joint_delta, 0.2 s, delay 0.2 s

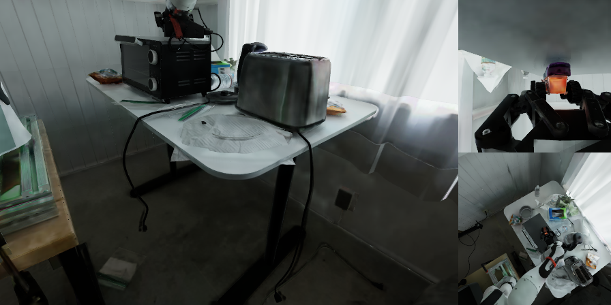R joints 17 12 -6 -125 91 124 -130, 579 284 240, 24 87 -43, -97 26 -1, 53. Camera 114 -646 243, 57 67 -48, 77 -63 3

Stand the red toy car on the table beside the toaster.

R497500498499501491500477
